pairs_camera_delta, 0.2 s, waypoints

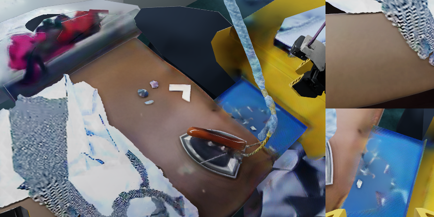R 335 -76 725, -47 10 88, 52 -77 37, 41. L -282 203 467, -16 15 98, 93 -30 20, 93. Camera 805, 0 -57 -82

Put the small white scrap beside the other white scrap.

R: position x=+23 y=+11 z=+19 rotation rx=+0.6 ry=-3.4 rz=-0.2 grip=-1 | L: position x=+0 y=+0 z=+0
